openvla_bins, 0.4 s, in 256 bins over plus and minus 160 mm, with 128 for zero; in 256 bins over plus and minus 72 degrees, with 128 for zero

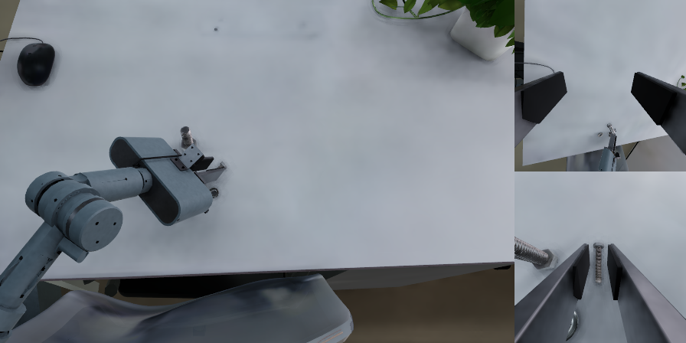R -88 -5 645, 45 -10 89, 67 69 -26, 22. L -400 -436 605, 25 27 93, 90 -42 -12, 88. Camera 631, 6 -40 -91

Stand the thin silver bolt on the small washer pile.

130 132 137 128 128 128 64 128 128 128 128 128 128 254
